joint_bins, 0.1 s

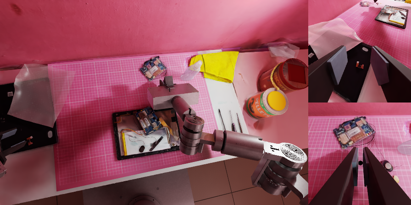R joints 140 -98 3 55 10 -64 -97, 541 -122 37, 64 0 -77, -1 -100 -1, 7. L joints -89 -54 102 -107 -71 59 50, 413 362 89, 37 -68 -63, -88 -48 0, 39. Camera 317 78 743, 21 -21 -95, -18 -97 17

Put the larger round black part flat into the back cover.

131 128 124 130 131 127 130 11 128 128 128 128 128 128 128 121
